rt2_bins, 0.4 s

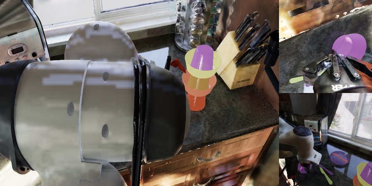R 377 -86 50, 9 24 -97, 33 91 26, 2. Camera -201 -12 860, 67 -20 -72, -29 -96 0

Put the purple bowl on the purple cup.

0 133 106 158 128 128 88 255
